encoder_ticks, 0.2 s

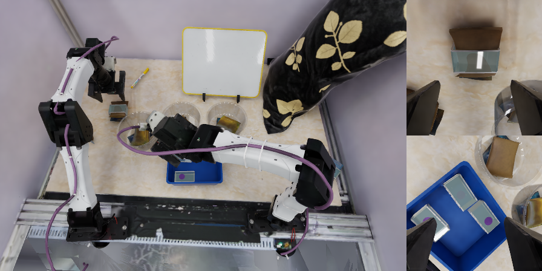R joints 64 90 74 -36 22 0, 230 15 177, 58 35 -74, 74 -61 28, 84. L joints 0 138 134 -70 0 0, 497 303 99, 27 0 -96, -1 -100 -1, 87. Camera -123 -47 864, 49 -2 -87, -5 -100 0
2776,3076,2895,1638,2301,2044,84,2044,3614,3568,1250,2045,2049,87

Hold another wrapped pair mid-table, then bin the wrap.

2752,3033,2840,1766,2241,1846,84,2046,3622,3551,1256,2050,2055,87
